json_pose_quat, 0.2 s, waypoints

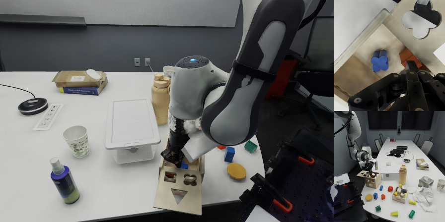R 417 187 129, 1 0 -100, 15 99 0, 0. Camera 180 496 611, 57 -59 -58, -70 -72 4
{"arm": {"position": [0.417, 0.187, 0.129], "rotation": [0.007, 0.073, 0.997, -0.002], "gripper": 0.000}}

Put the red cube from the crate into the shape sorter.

{"arm": {"position": [0.411, 0.153, 0.193], "rotation": [-0.010, 0.053, 0.999, 0.009], "gripper": 0.040}}
